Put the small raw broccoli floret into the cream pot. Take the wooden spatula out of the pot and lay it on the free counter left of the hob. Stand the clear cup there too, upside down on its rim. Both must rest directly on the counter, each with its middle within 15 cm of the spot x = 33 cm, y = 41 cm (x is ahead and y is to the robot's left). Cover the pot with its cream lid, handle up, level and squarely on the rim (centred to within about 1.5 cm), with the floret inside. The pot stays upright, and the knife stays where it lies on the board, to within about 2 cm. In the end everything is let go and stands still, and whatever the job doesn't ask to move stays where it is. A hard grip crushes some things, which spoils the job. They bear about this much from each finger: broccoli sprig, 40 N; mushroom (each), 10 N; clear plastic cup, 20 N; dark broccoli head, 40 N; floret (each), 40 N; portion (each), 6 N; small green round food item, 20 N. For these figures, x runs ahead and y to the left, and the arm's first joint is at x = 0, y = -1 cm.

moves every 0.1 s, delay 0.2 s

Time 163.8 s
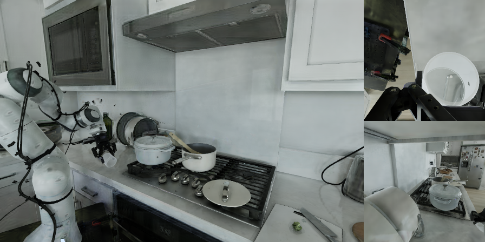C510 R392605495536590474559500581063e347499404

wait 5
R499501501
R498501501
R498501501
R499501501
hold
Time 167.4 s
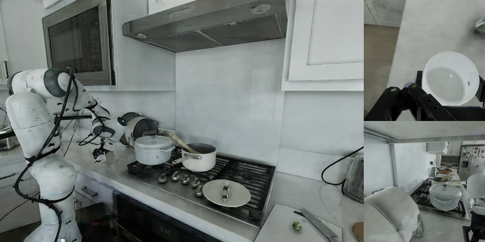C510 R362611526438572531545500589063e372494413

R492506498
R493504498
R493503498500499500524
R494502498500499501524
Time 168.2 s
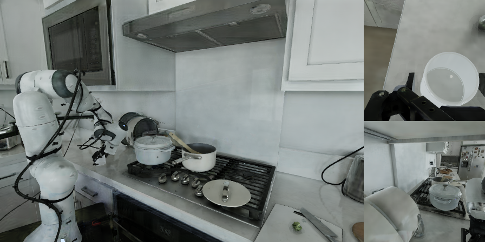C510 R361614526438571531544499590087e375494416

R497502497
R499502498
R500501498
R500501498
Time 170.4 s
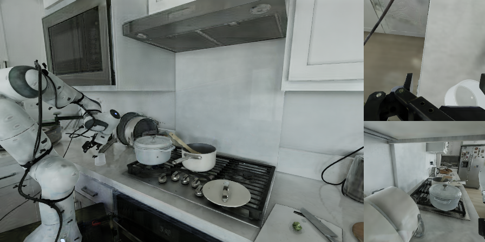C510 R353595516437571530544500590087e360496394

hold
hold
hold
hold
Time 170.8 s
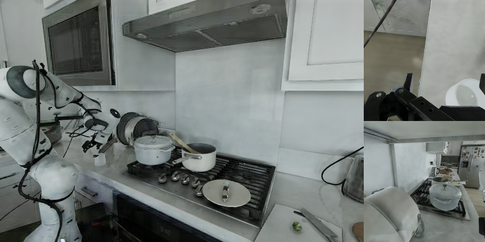C510 R353594516437572530544501590087e360496393

hold
hold
R512495495504502498468
R525490489508504497468
R536484483512505495471
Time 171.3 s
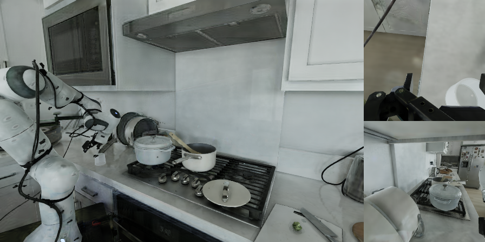C510 R354594516437572531544500590084e359496392

R541480480514505495480
R542479478514504494490
R541479477514504494500
R542480478512503494500
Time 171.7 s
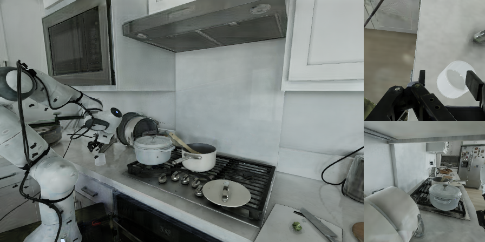C510 R365590512443571541549490587055e354499385

R542481479511503494500
R543481480510503494500
R544482482509502494500
R544483483508502494500
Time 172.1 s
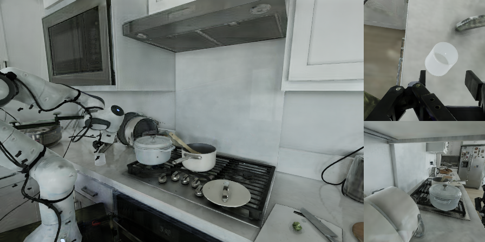C510 R378585507449570550552478583055e349503378

R544484485507501495500
R545485487505501495500
R546485488504500495500
R547483491503500495500
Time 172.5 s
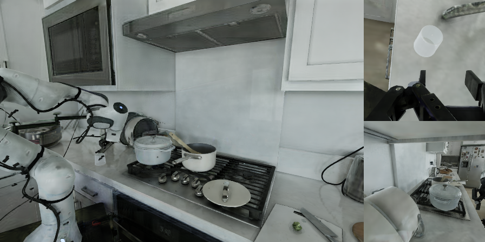C510 R392581501455570556554471579055e345505376

R548482494502500495500
R549483496501499495500
R550485497500499495500
R552486499499498496500
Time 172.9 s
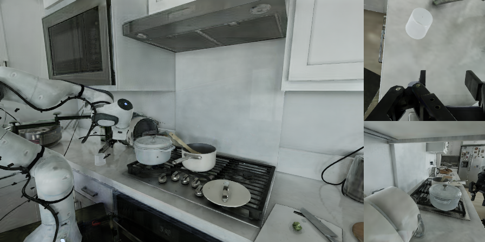C510 R405577497461572558554467578055e345505378

R554487500498498496500
R555488500497498496500
R556488501497498496500
R556488501497497496500
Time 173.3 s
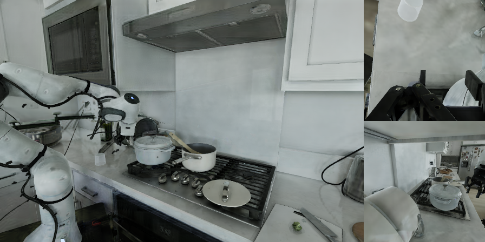C510 R418573494466576556553466578055e348502382

R556488501497497496500
R556489501497497496500
R557489501497498496500
R557490501496498496500
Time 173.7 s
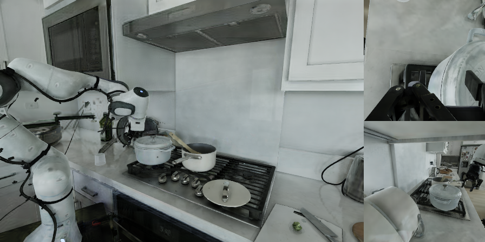C510 R433569492471580553551466579055e354498388

R557490501497498497500
R557490501497498497500
R558491501497498496500
R558492501498498496500
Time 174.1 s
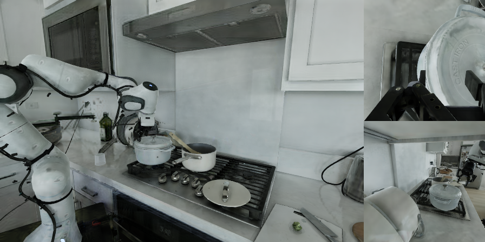C510 R447566491475583550551467580055e362495394

R558493501499498497500
R558494501499498497500
R559495501500499497500
R560496501501499497500
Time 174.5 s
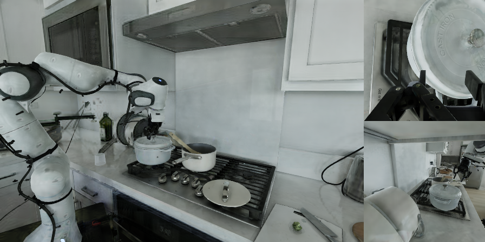C510 R461563489479585549550467580055e370494398

R559496502502500497500
R559498501502500498500
R556499502503500498500
R551500503503500498500
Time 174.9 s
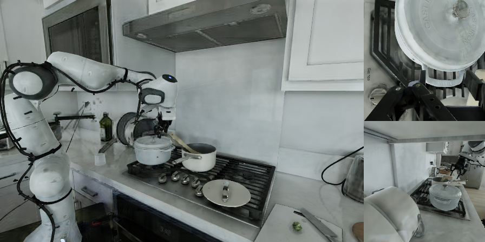C510 R476560487483585550552464578055e378493402

R545501505504500499500
R532501507503499500500
R527501509504499500500
R524500509504499500500
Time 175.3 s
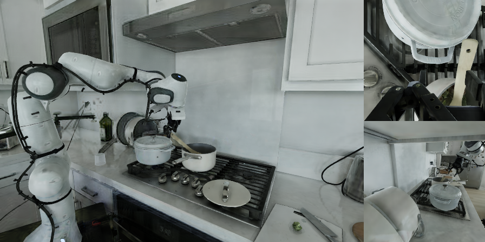C510 R488560485486585551553463576055e385493405

R523500509505499500500
R522501508505499500500
R520502508505498500500
R519502508504498500500
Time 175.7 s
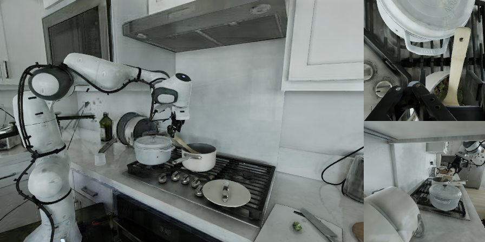C510 R492559485487584552554462575055e388494407

R519502509504498500500
R519502509504499500500
R516502509504499500500
R513503509504498500500
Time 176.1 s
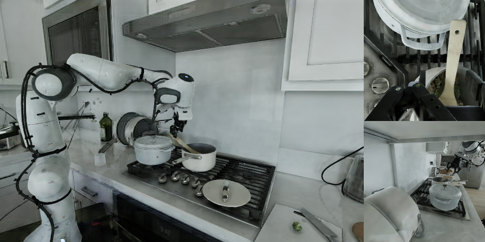C510 R495559485487584553554461574055e390494407

R510503509504498500500
R508503509503498500500
R508503509503498500500
R508503509503498500500
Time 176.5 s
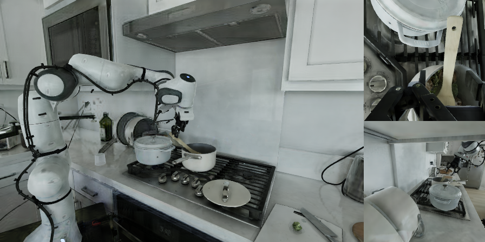C510 R497559485487583554555460574055e392494408

R507503508502498500500
R506503505
R503501504
R500499502
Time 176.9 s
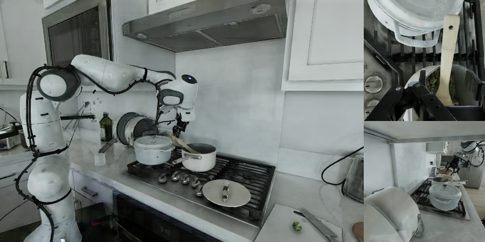C510 R498560486487582556553459574055e393495409

R498498501
R498498500
R498499499
R498500499
